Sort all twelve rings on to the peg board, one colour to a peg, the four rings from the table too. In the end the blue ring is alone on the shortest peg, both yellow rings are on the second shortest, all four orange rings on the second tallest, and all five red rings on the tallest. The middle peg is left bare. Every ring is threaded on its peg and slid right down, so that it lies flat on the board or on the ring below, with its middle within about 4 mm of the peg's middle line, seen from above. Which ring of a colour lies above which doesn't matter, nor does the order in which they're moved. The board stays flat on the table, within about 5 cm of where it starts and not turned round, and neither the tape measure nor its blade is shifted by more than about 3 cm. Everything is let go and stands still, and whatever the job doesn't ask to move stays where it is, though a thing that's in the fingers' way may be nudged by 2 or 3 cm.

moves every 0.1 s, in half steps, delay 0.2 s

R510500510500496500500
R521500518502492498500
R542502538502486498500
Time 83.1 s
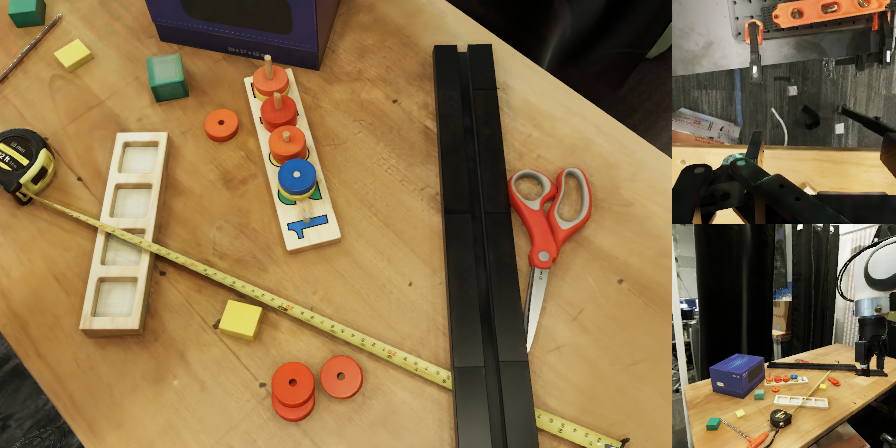C563 R419598262484598491430495571080e347495190

R562502553505482497500
R578504566503478496500
R587506572502476498500
R585508570502476498500
R589512570502476498500
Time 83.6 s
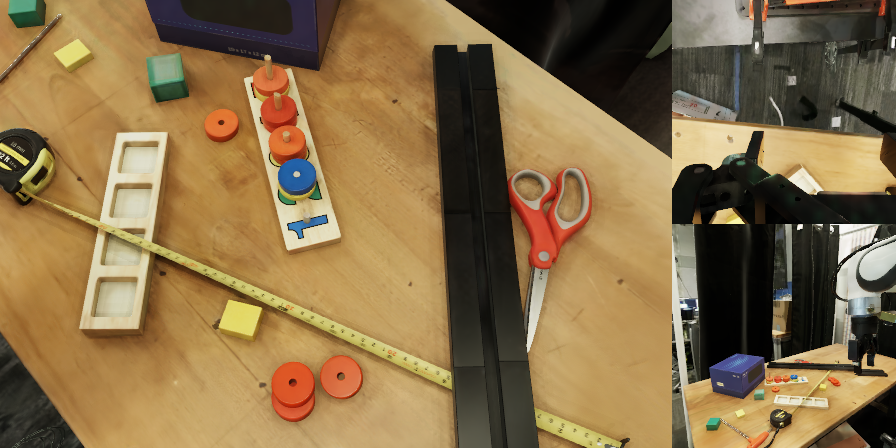C563 R425598268487599492424495565080e352493194

R591514571502476498500
R595514573503476496500
R575512558500482498500
R577512560500482498500
R578514562503480496500
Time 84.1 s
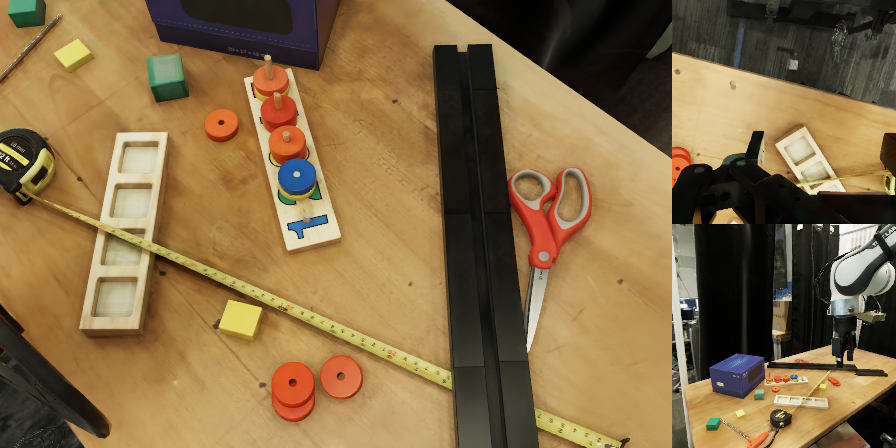C563 R438599280489599493416495554080e365488207

R587514570505478495500
R571512557505484497500
R573516559503482496500
R576518564505482497500
R585520574507478497500
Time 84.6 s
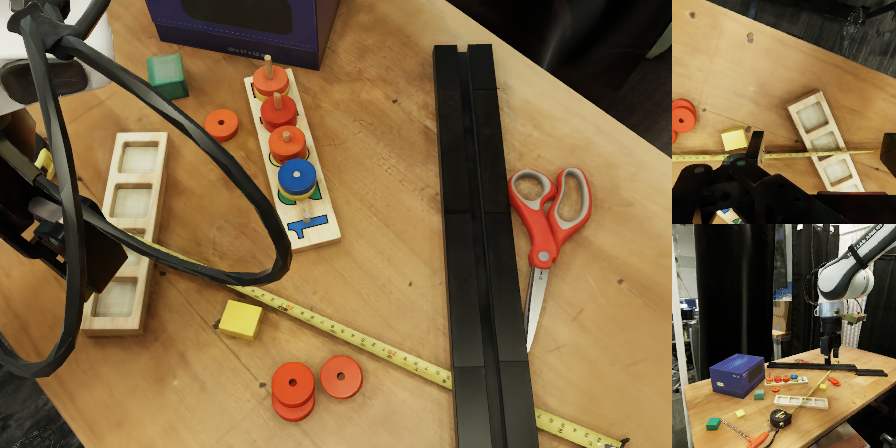C563 R449602289492599492411496545080e375487218

R571516561504484499500
R572520563504482499500
R575522568507480497500
R582526575507478497500
R569520561507484497500
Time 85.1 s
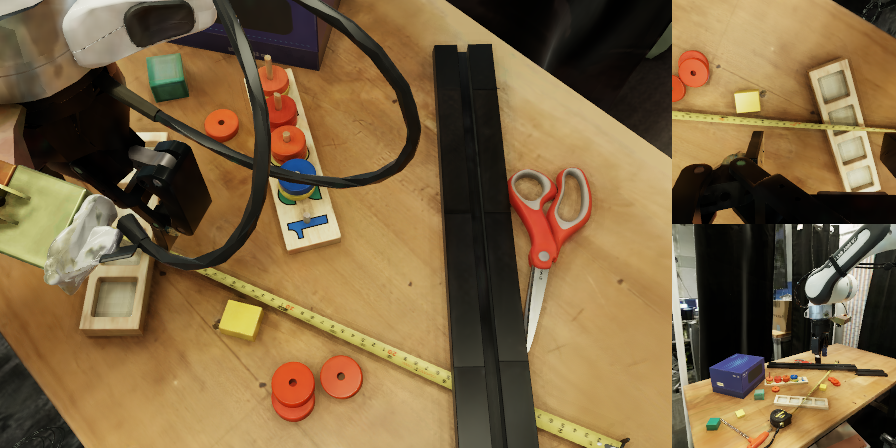C563 R460605298494600493406497535080e383489228

R570526563507482497500
R574530566507480497500
R581534571507476495500
R569526557507482497500
R569534557507480497500
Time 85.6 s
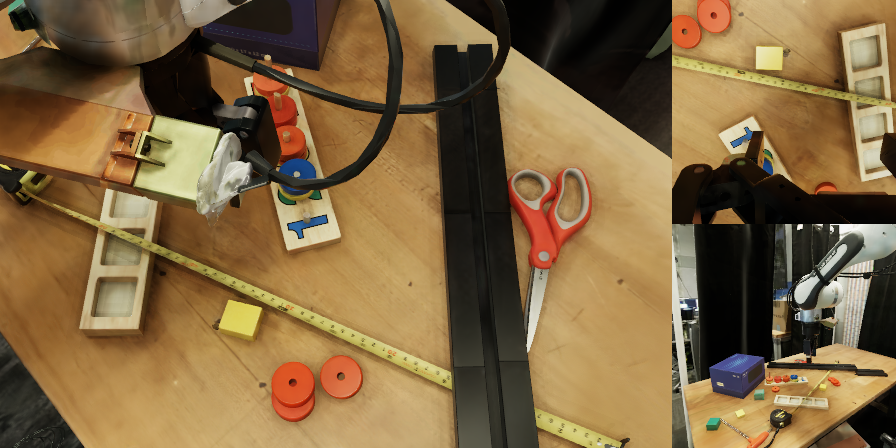C563 R470609307496600495403497523080e391493238

R573538559507476495500
R571538557509476495500
R570544553509478495500
R563546547507482497500
R555544544507484497500
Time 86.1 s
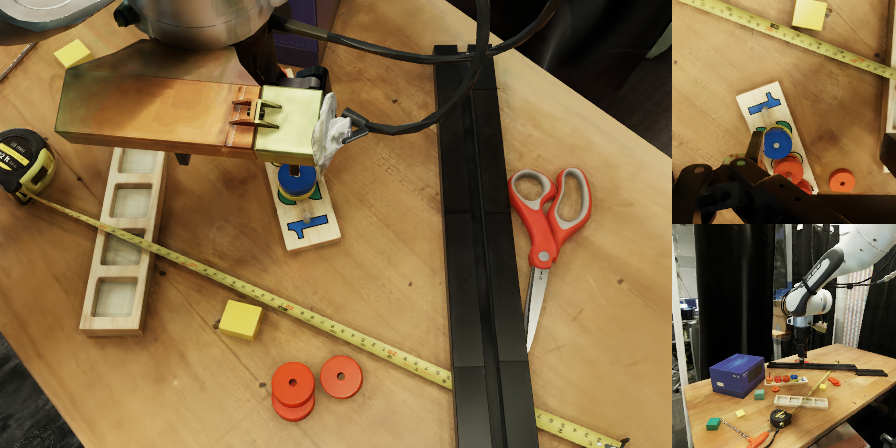C563 R479616316498600497401499510080e399498247

R542530536507488497500
R535526532506494499500
R530522528506496499500
R526520525506498499500
R524520523506498499500
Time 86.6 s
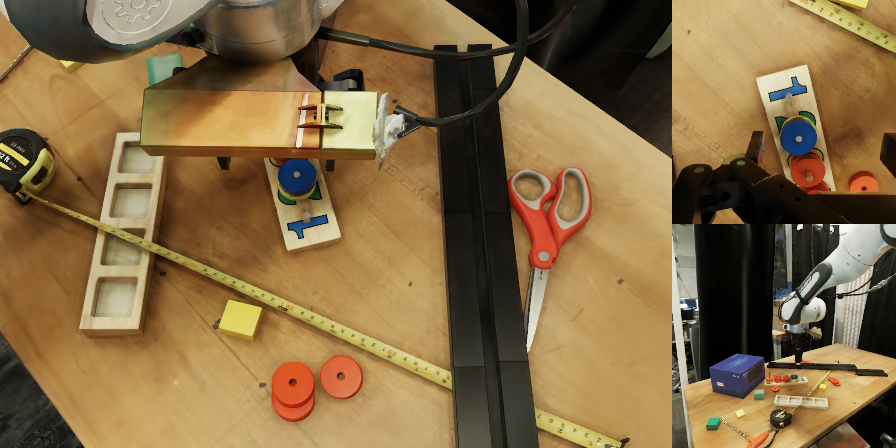C563 R485624320499600497400499503080e404504253

R523518520506498499500
R521516518506498499500
R520516516507498497500
R520516516507498497500
R518514515506498499500
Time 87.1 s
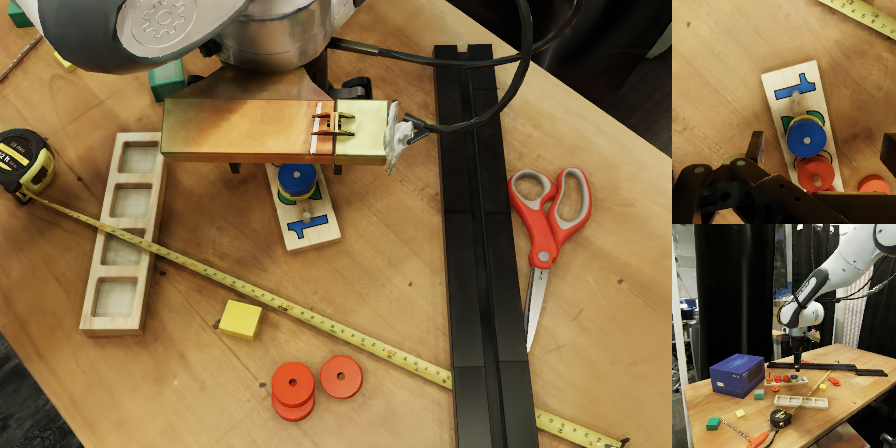C563 R486627322499600497400499503080e406506255

R516508515506498499500
R516504515506498499500
R516500515506498499500
R514498513506498499500
R514498513506500499500
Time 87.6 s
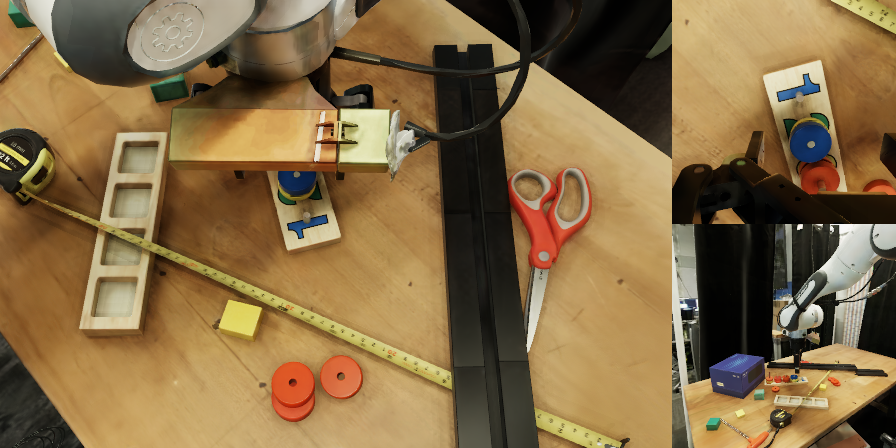C563 R487630322499600497400499502080e407507256

R514498513506500499500
R512498510
R509500508
R505500505
hold
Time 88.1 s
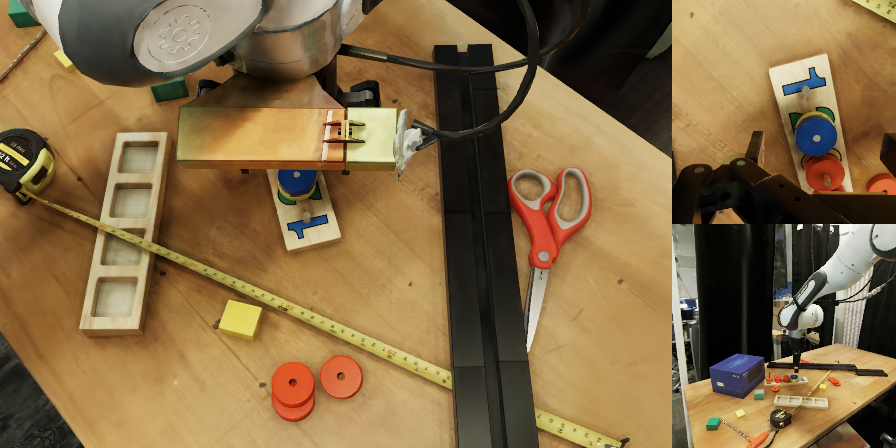C563 R488629323500600499400500502080e408508256

hold
hold
hold
hold
R495508507500500500484
R491516515500500500484
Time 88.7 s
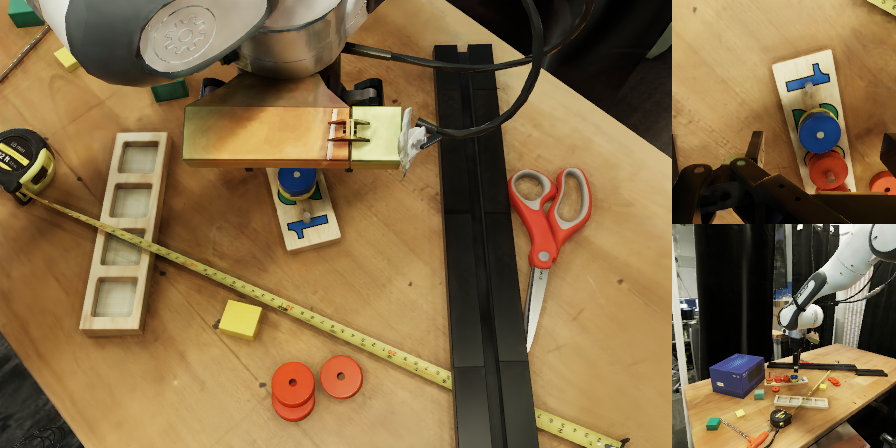C563 R489630324500600500400500502080e408508256

R491526517500500500487
R493530515
R496530511
R498526510
R499518508
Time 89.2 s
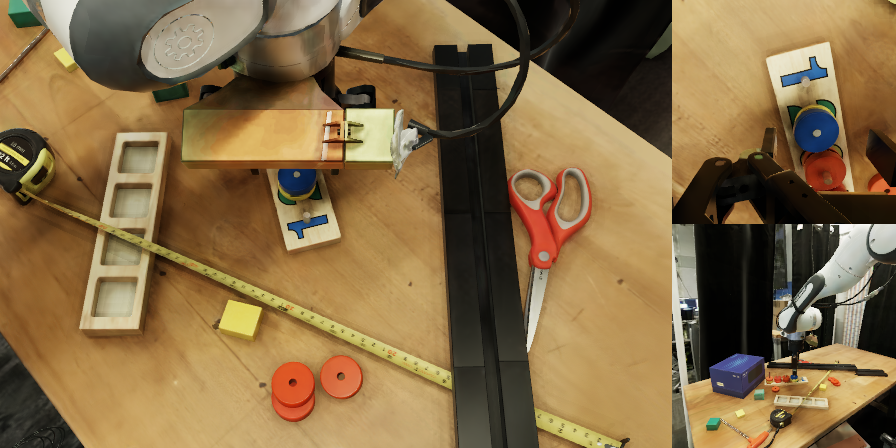C563 R487633326499600500400499501064e409509257

R499516508
R499516506
R499518506
R499514504
R499508504
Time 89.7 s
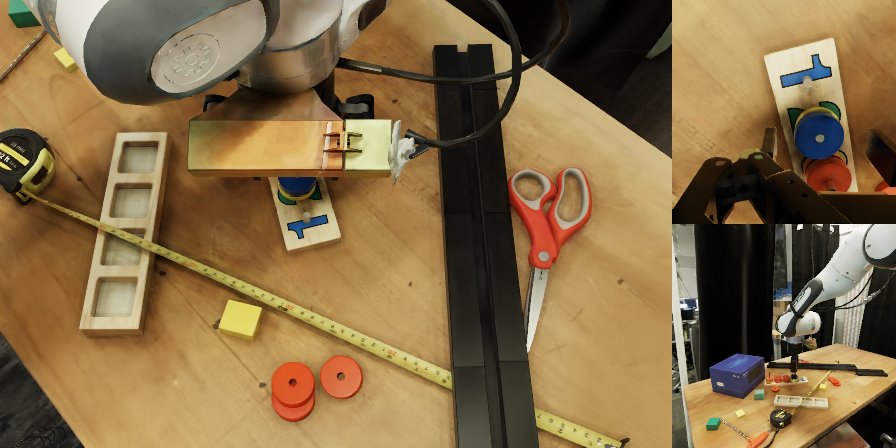C563 R487637326499600500400499501064e410511259

R499502504
hold
hold
hold
hold
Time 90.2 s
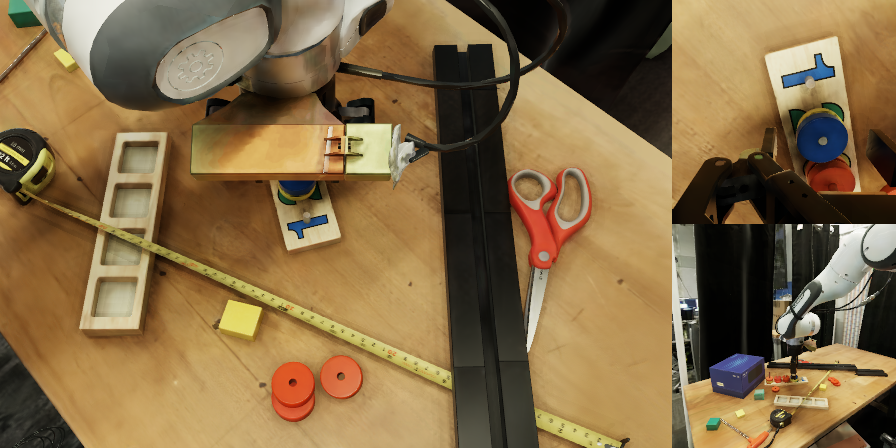C563 R488638327499600500400499501064e411512259

hold
hold
R501502496
R501502494
R503500494500500500460
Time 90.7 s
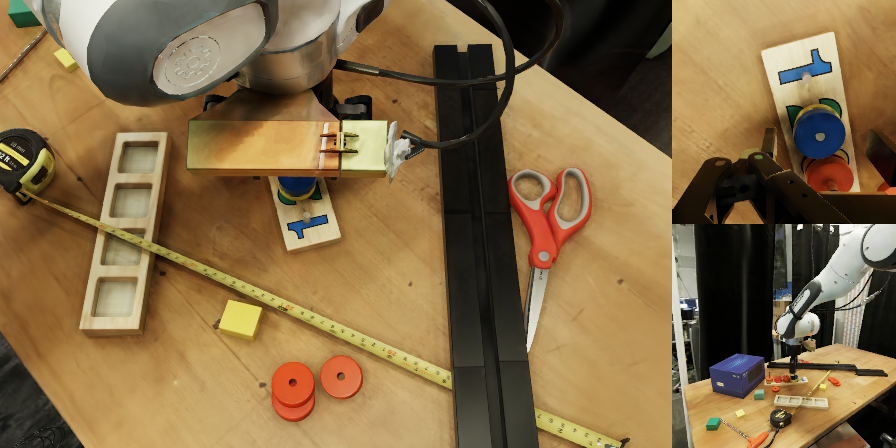C563 R487638327499600500400499502064e410512260

R505500497500498500460
R502498498500498500460
R502498498500498500460
R502498500500498500460
R500498498500498500464
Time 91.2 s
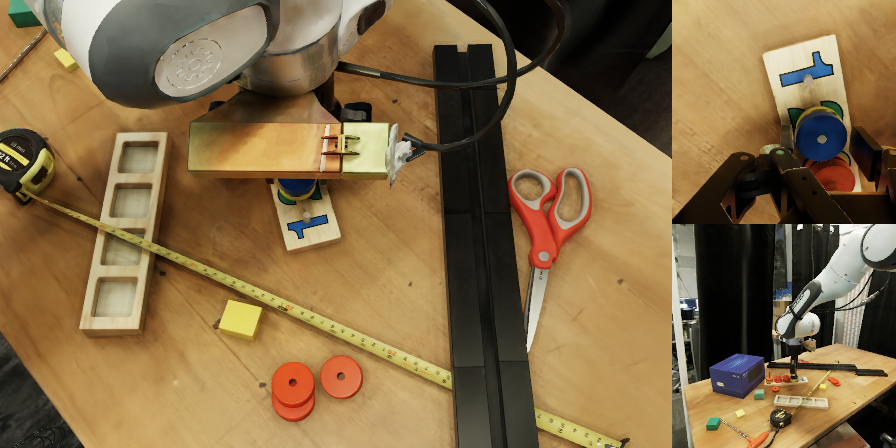C563 R487638327499600500400499502039e410512260

R497484495500498500464
R492470490500498500464
R495446485
R497424481
R497440459
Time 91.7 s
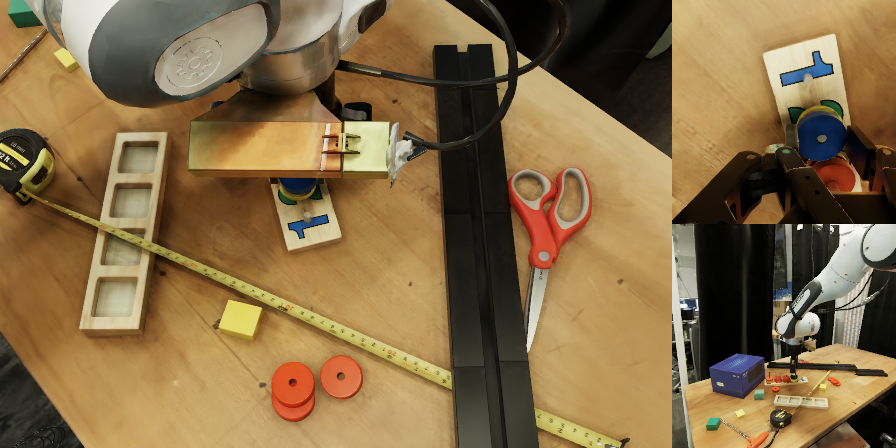C563 R488637327500600501400500503035e410512259

R496462440
R494486432495498503490
R489508437495498503490
R487516449
R486518461
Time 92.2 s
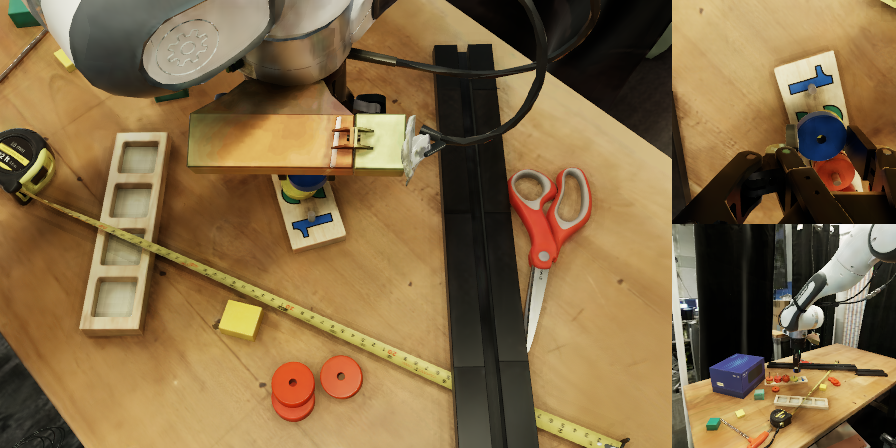C563 R490631323501600501400501504035e408508256

R489514472
R492510476
R495512483
R496512485
R498516487
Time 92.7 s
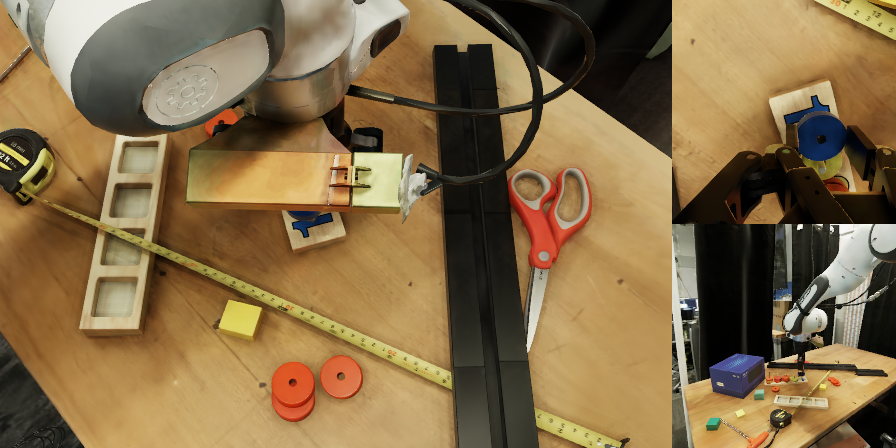C563 R489634318500600499400500504035e409508256

R498516489
R498512489
R499508492
R499504492
R499502492
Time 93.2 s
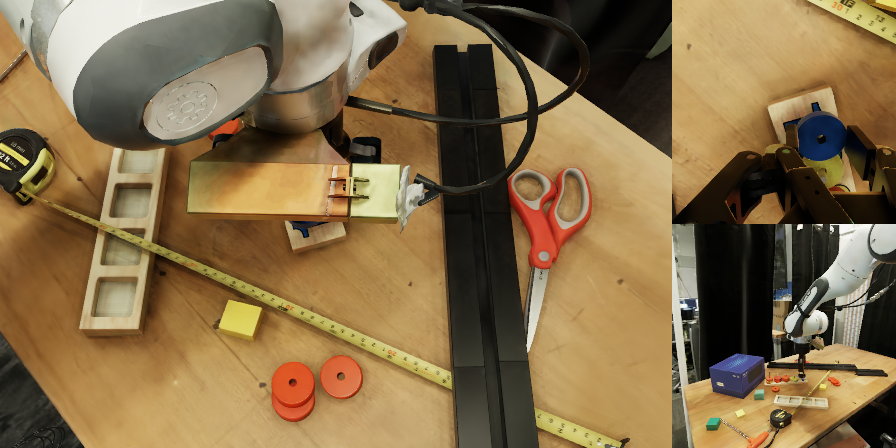C563 R489636317500600499400500504035e409509256

R499502492
R497500493
R494500497
R494498499
R494496501
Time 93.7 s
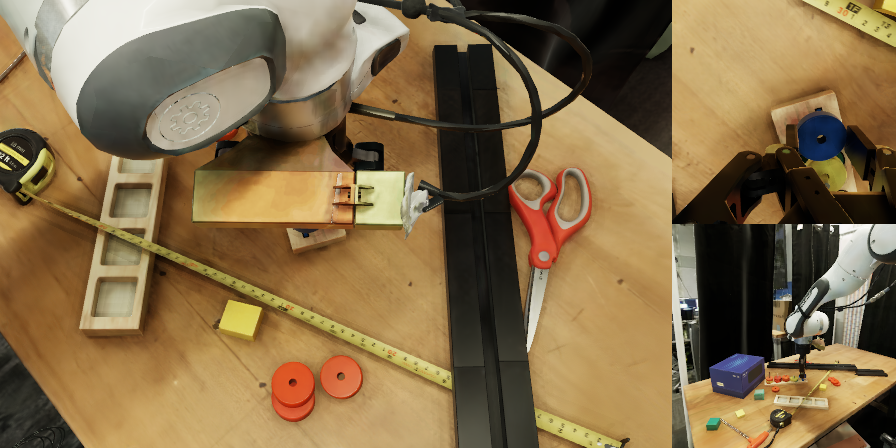C563 R490637316500600499400500503035e410509256

R496494499
R498494498
R498494498
R499496496
R498496498
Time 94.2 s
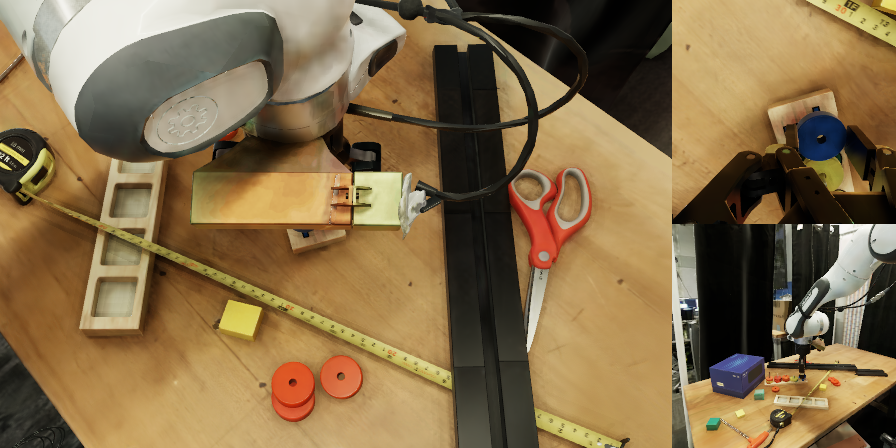C563 R489637317500600500400500502035e410509255

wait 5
R502502500
R506502503
R508502503
R510504504
R511504506
R513506506
R513506508
R513506508
R513506508
R513506508
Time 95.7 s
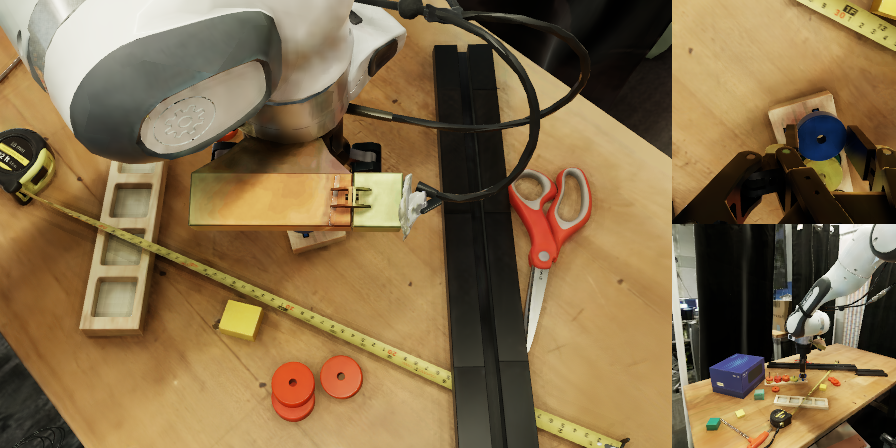C563 R489637316500600500400500502035e410508255

R513506508
R511506508
R509506508
R503506505
R500504502
hold
R496498497
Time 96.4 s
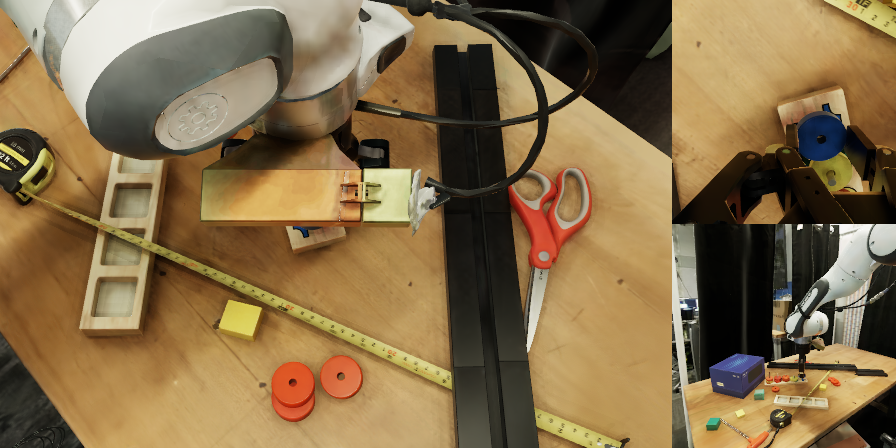C563 R491637317501600500400501502035e411509256

R496496497
R498496498
R498496498
R498496498
R496498499
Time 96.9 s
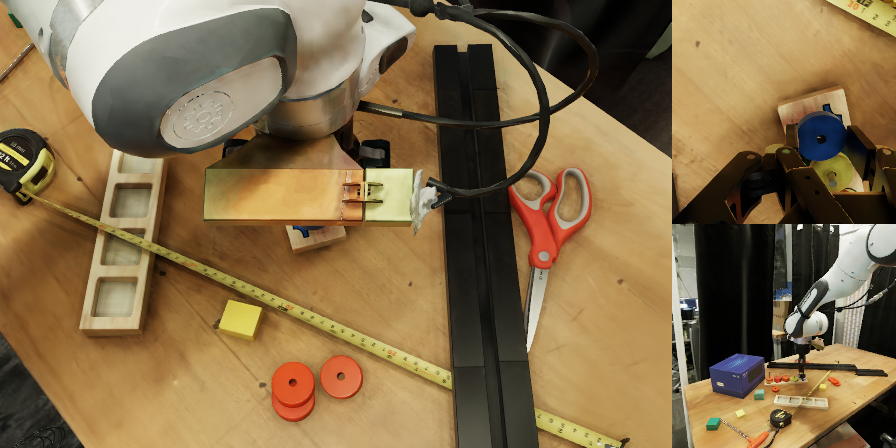C563 R491638317500600500400500502035e411510256

R496498499
R496498499
R498500500
R500502500
R500504500
R500504500
R500506500
R500508502
R500510500
R500512500
R500512500
R500512500
R500512500
R500512500
R502510500
R502508502
R504504503
R504502503
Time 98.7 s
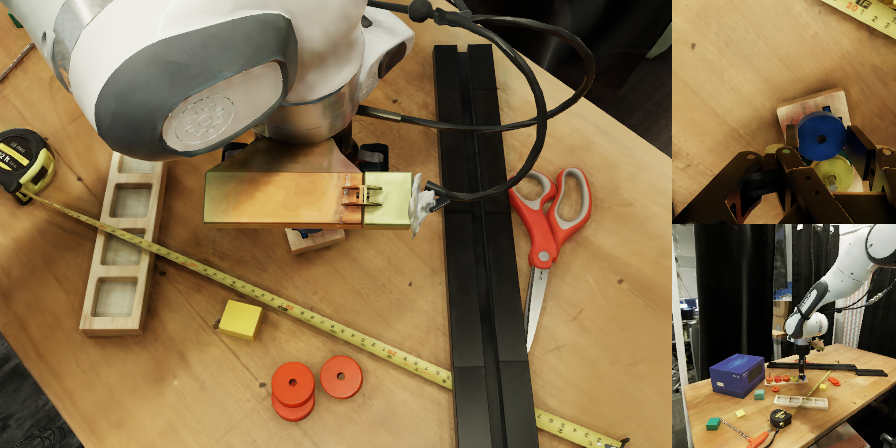C563 R491639317499600499400499502035e411510256

R506500503
R505500505
R503500505
hold
hold
hold
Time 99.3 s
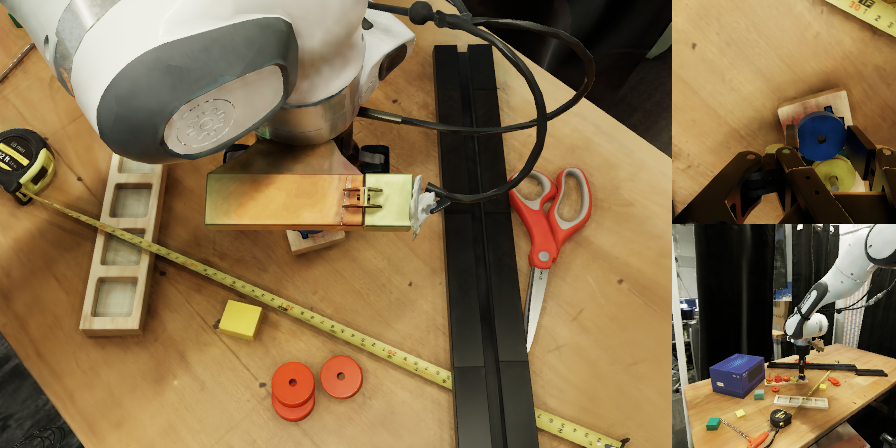C563 R491639317500600499400500502035e411510256

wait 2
R500502500
R500504498
R498504498
R498504498
R498502498500500500529
R498500498500500500529
R498500498500500500529
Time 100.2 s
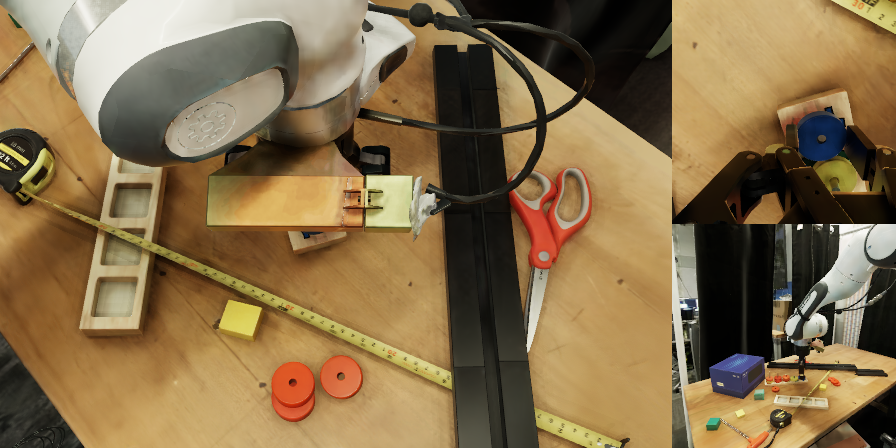C563 R491640317500600500400500502035e412511257

R498500498500500500521
R495490505500500500513
R494480513
R485474538
R479468561
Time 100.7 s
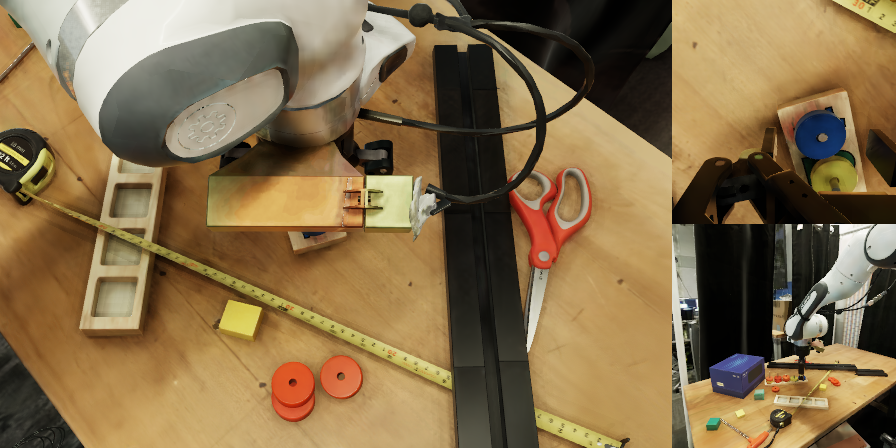C563 R491640318500600500400500502064e411511257

R473468583
R468472592498500502500
R471478584495498503500
R473488585493498503500
R477496583491500503500
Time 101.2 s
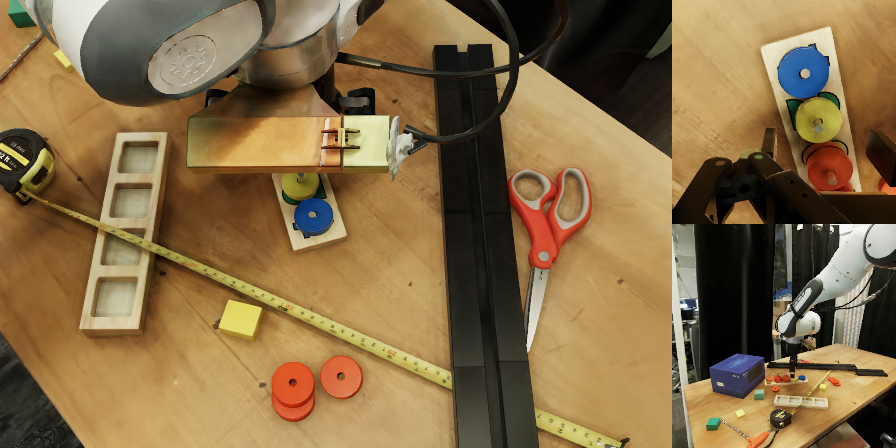C563 R487635330501600503400501502064e410511259

R483500576491500503500
R485504573492500501500
R489504563492500501500
R490504555492500501500
R493502537490500500500
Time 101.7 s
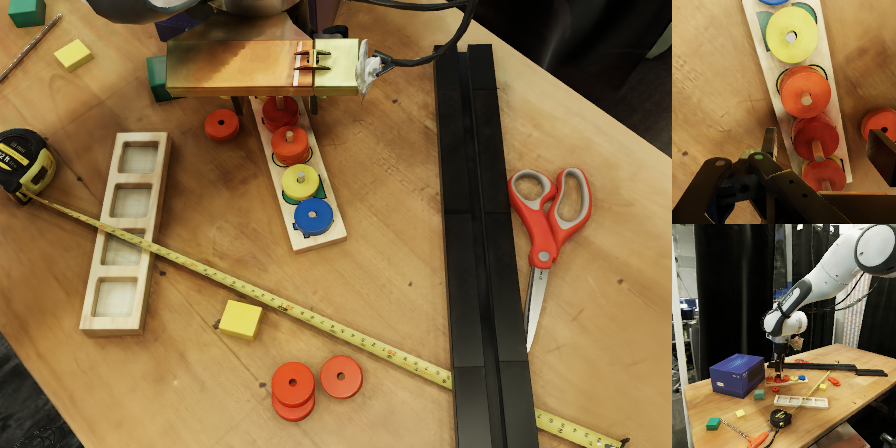C563 R482634345500600504400500501064e410515264

R497502530490500500500
R498504524490500498500
R496504522490500498500
R495504519490498498500
R495502517490498498500
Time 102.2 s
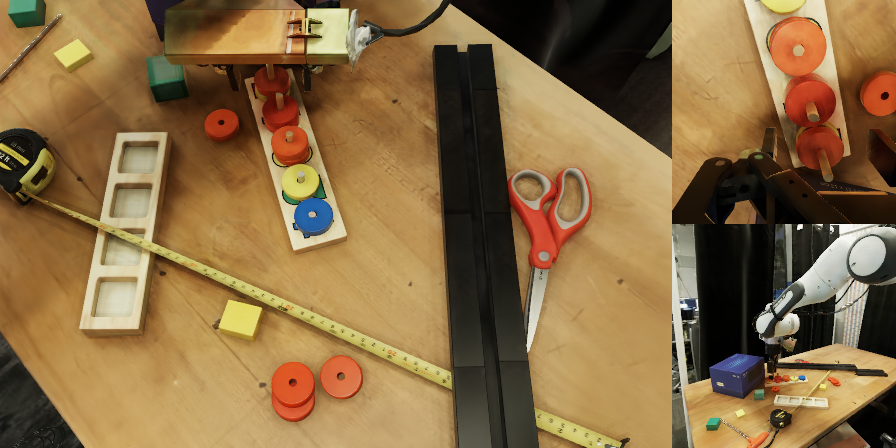C563 R481635353499600504400499501064e410519268

R498506512492500499500
R499510508492500499500
R499514504490500498500
R499510504490500498500
R500504502492500499500
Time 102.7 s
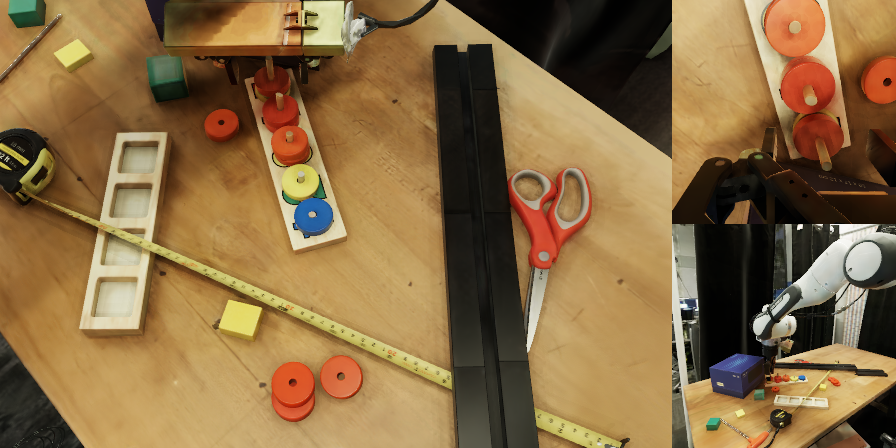C563 R480637356499600504400499500064e410522270

R500500502492500499500
R500496500492500499500
R500496500492500499500
R500496498492500499500
R500498498492500499500
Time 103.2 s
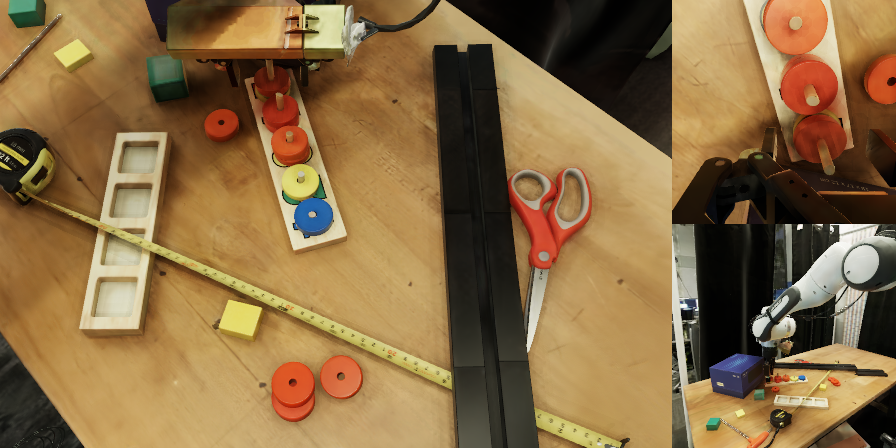C563 R480638356499600503400499500064e411523271

R500498498
hold
hold
R503500496
R503500496
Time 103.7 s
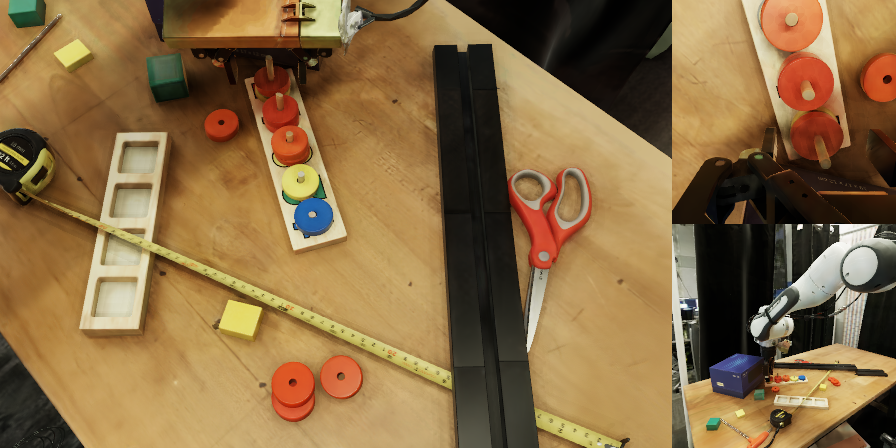C563 R479638357500600500400500500064e411524272

hold
hold
hold
hold
R498500500500500500460
R500500500500500500460
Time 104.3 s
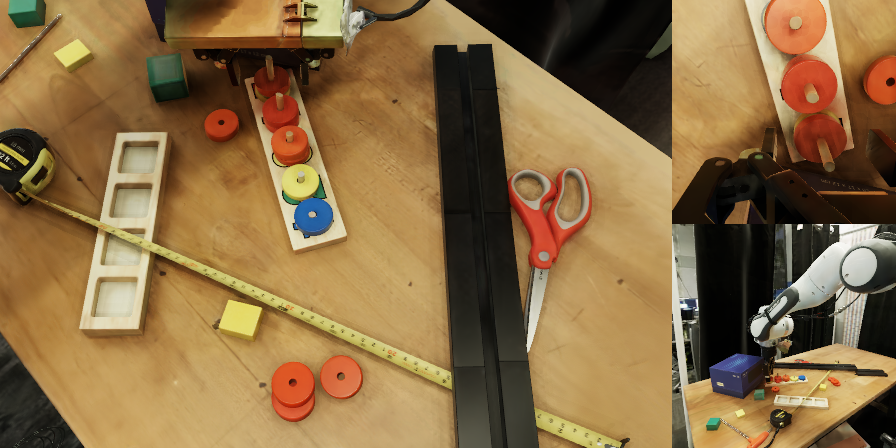C563 R480638356500600499400500500064e411524272

R500500500500500500460
R500500500500500500460
R500500500500500500460
R500500500500500500464
R497488495500500500464
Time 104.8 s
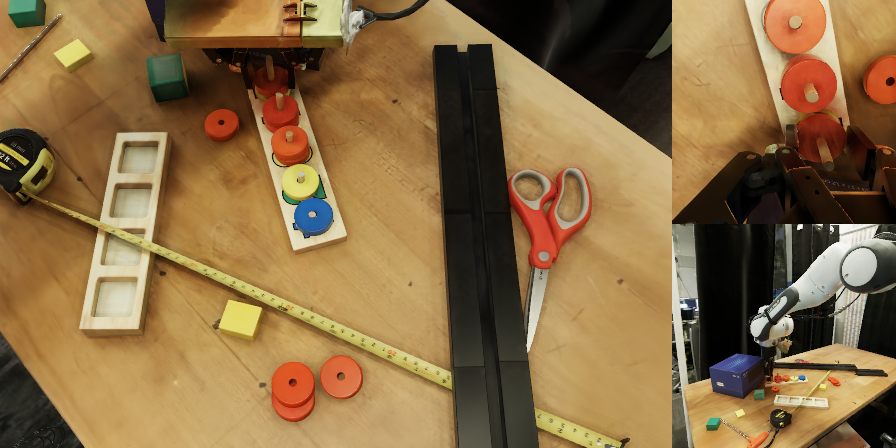C563 R480638356500600499400500500035e410524272

R493476491500500500464
R490454488
R489434484
R487418483
R487410483
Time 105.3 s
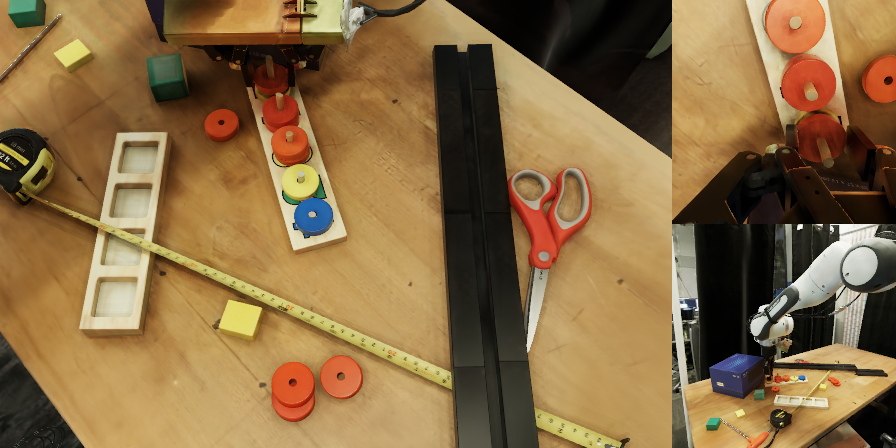C563 R480636356500600499400500500035e410523271

R496424465
R505440446
R512472421
R514498407
R508508418
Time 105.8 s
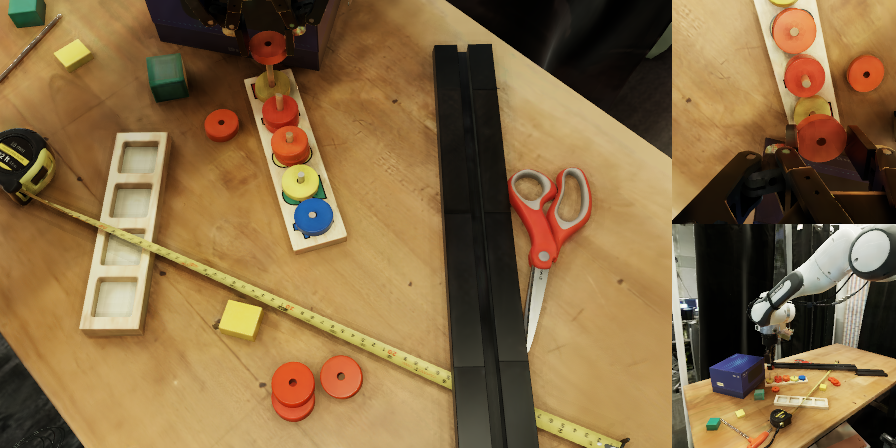C563 R481623354501600499400501501035e408517267

R506516430504494501490
R501518445506494499490
R500520453506494499490
R496512467506494499490
R496512475506494499490
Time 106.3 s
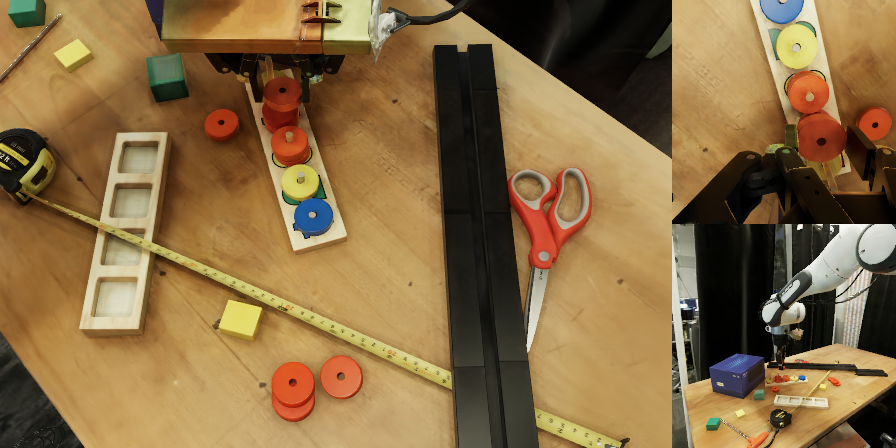C563 R485626341499600497400499502035e408514263

R497510481507496497490
R497510483509496497490
R499512484509496497490
R499508484506496499490
R498508487506496499490
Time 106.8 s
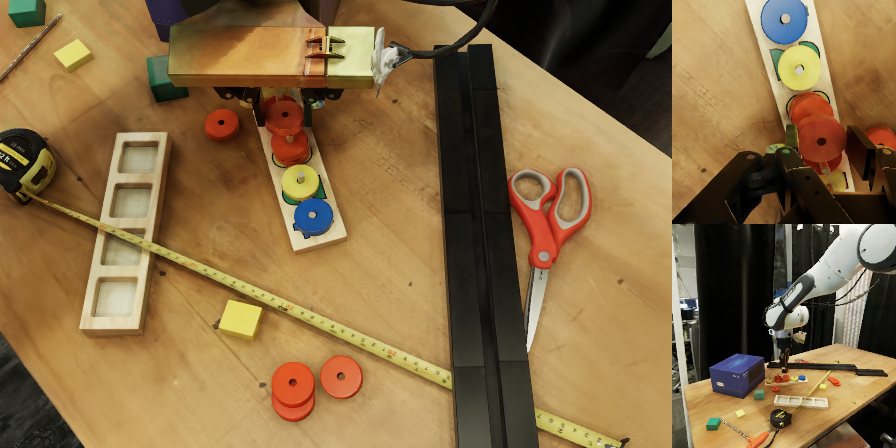C563 R485629337499600497400499502035e409513263

R497510493506496499490
R499512496508494499490
R498510498509494497490
R500508500509496497490
R500504500508496499490
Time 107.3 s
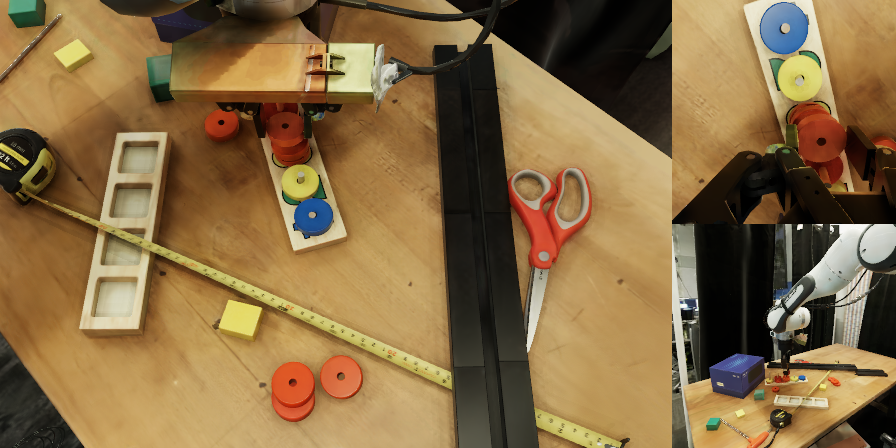C563 R485631336499600496400499502035e409513262

R500502500506496499490
R500502500506496499490
R500502500506496499490
R498502500506496499490
R496500499506498501490
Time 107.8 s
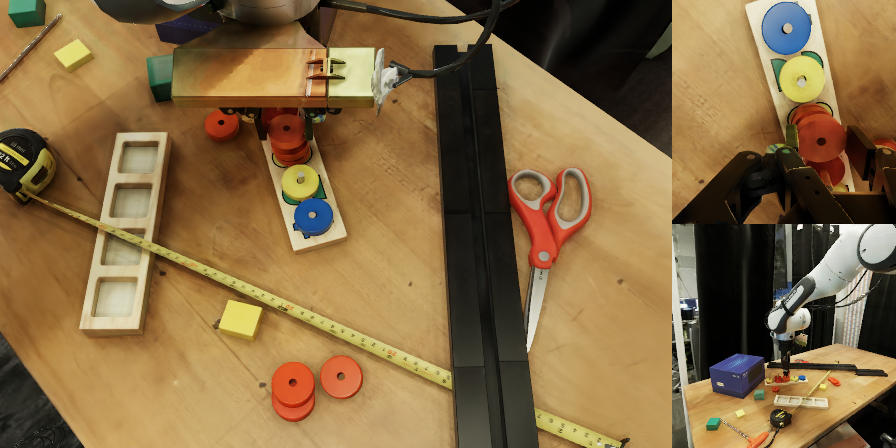C563 R485632336500600497400500501035e409513262

R492496501
R492492501
R495494503500500500490
R499500504
R501504504
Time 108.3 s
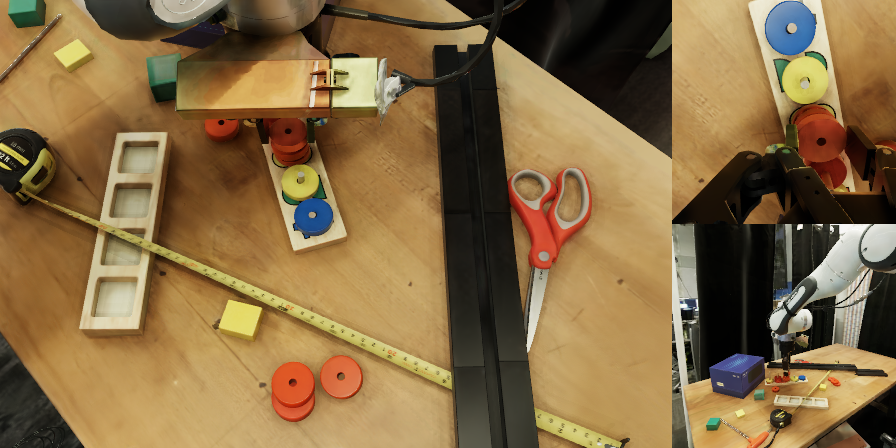C563 R485633336500600500400500500035e410513261

R502506502
R504506503
R504506501
R504506501
R504506501
R504506501
R504506501
R504506501
R504504503
R504502503
R506500503
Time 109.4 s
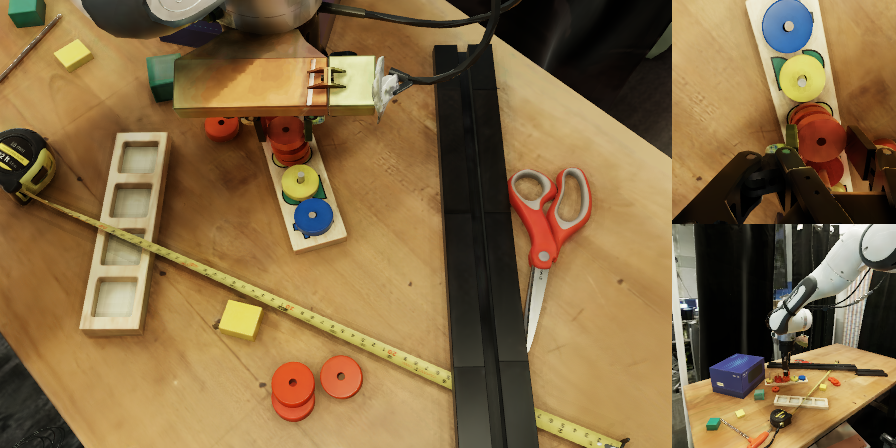C563 R485633336500600500400500499035e409513261

R506498503
R506498503
R504500503
hold
hold
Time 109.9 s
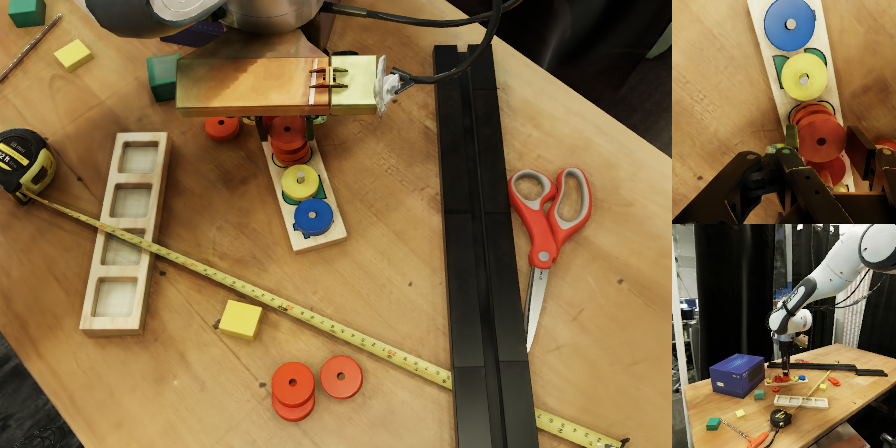C563 R485633336500600500400500499035e410513262

hold
hold
hold
hold
hold
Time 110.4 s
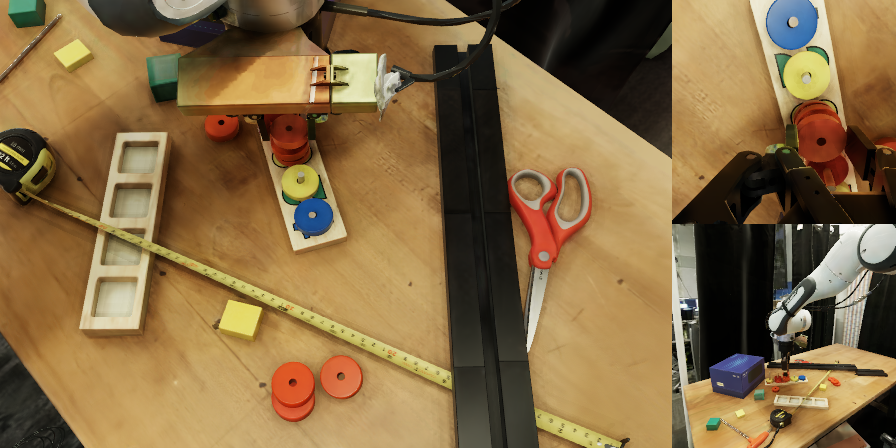C563 R486633337501600499400501500035e410513262

hold
hold
R496498497
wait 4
R500498500
R500500502
R500502502
hold
R502504502
R502506502
R502508502
R502512500
R502512500
R502510500
R502510502
R502508502
R502508502
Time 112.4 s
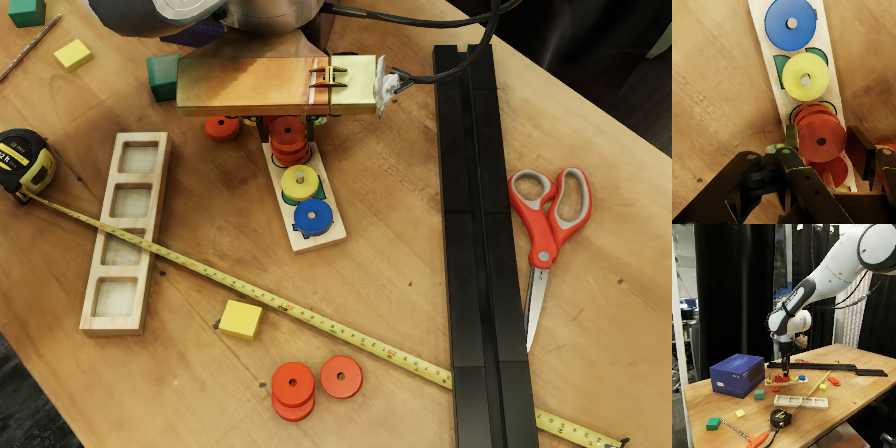C563 R485634336500600499400500500035e410514262

R502508502
R502508502
R504506503
R504504503
R503500505
R503498505
R503498505
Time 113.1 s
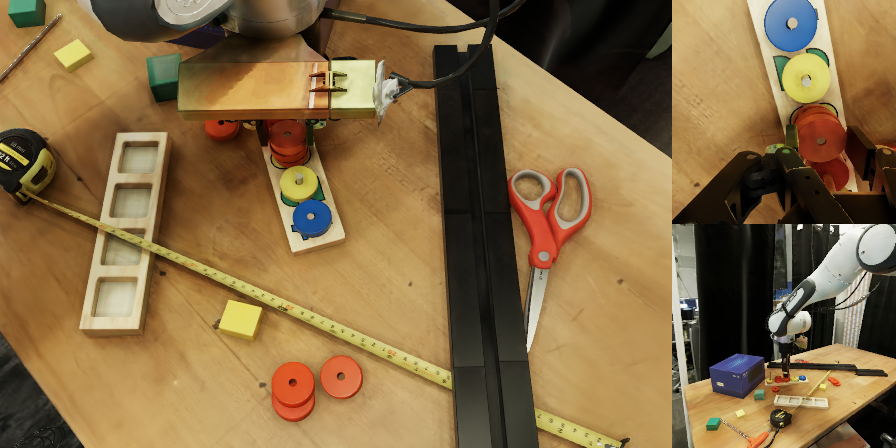C563 R485635336500600498400500500035e410514262

R504500503
hold
hold
hold
hold
hold
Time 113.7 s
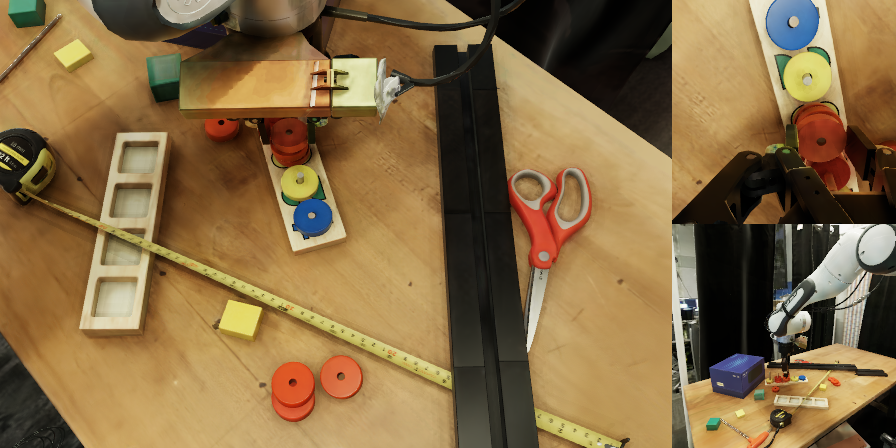C563 R485635337500600499400500500035e410514263

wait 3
R498500498
R496502497502500502490
R497502495
R495502495
R495502495502500502529
R494500497502500502529
R494500497502500502529
R494500497502500502521
